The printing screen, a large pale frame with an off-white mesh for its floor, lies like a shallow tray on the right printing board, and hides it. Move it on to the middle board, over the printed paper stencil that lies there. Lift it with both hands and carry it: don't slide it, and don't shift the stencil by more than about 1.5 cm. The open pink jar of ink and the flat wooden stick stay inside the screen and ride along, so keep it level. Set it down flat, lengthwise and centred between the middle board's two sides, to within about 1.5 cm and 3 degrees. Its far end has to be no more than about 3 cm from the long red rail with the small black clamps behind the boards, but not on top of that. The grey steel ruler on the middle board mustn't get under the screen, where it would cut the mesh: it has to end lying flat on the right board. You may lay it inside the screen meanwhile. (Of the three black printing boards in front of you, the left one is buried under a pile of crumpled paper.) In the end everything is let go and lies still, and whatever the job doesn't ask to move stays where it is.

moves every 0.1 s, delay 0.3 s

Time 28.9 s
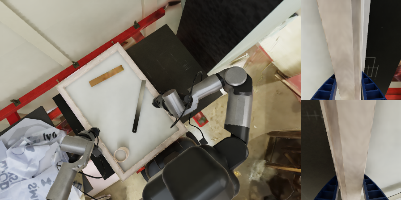C582 R512761292479594527420500439033e586674293 L416760238487598516420500440033e424663167

R489500492 L487502494
R490501491500500499490 L488502494
R489501491 L487501494
R488500491e480493499 L486501494501500500490
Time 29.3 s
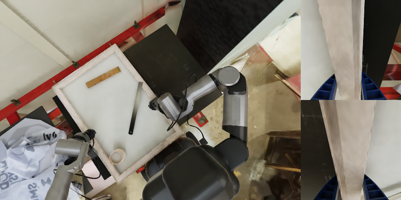C582 R507761289479594528420500440033e580673293 L411760236487598516420499441033e424663165

R488500491e479490498 L486501494
R488500492501500500490 L486501494
R488500491 L485501495
R488500491 L485501495500500499490
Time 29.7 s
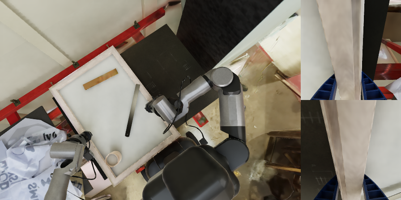C582 R502761285479594527420500441033e573673293 L406760233487598516419499441033e424663163

R492500494e484491497 L490501496
R492501494e483489496 L490501496
R490502493501500499490 L488502496
R488503492 L485502495
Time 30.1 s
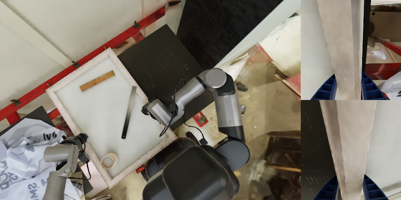C582 R498761282479594527419499441033e567672292 L401761230488598516418500442033e424663161

R489503492 L486502495
R493502494 L490502497501500500490
R494505495e485494495 L491505498
R493509494e483494494 L491509498
